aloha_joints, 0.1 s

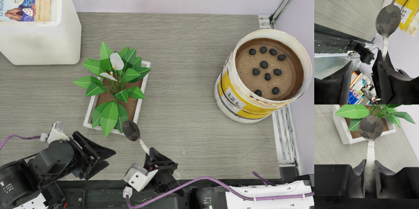R joints 93 65 56 -25 52 -10, 121 -15 255, 76 55 -34, 64 -51 58, 15. L joints -53 42 60 -60 -1 -100, 111 105 266, 45 -57 -69, 55 -43 72, 40. Camera 3 0 1054, 31 -4 -95, -1 -100 4
[-0.932, 0.741, 1.039, -1.047, -0.022, -1.751, 0.45, 1.626, 1.128, 0.969, -0.444, 0.913, -0.167, 0.17]

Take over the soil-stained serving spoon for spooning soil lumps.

[-0.966, 0.690, 0.985, -0.989, -0.116, -1.787, 0.45, 1.567, 1.019, 0.977, -0.641, 0.859, -0.071, 0.00]
